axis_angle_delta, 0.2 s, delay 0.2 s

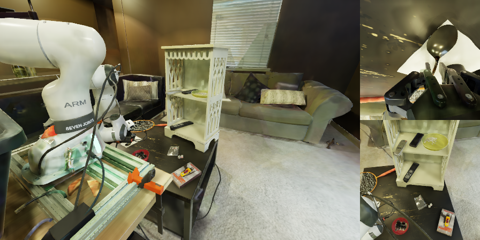R 499 381 25, 47 25 -84, -48 88 0, 22. Camera -204 -507 674, 79 45 -41, 49 -87 0

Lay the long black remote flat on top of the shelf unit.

position: 0.0 0.3 0.3; rotation: 0.62 -0.53 0.59 0.3; gripper: 2.2
